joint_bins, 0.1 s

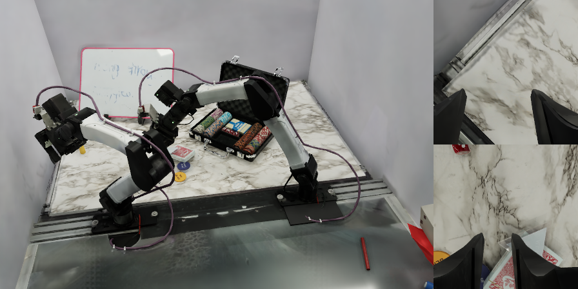R joints 58 125 103 -31 -15 -21, 266 165 87, 9 64 -76, 99 -13 1, 25. L joints 46 46 44 -39 1 0, 167 478 169, 52 54 -66, 72 -70 -1, 61. Camera -797 143 928, 77 -13 -63, -17 -99 0

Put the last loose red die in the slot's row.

130 133 136 125 128 127 75 128 128 128 128 128 128 184
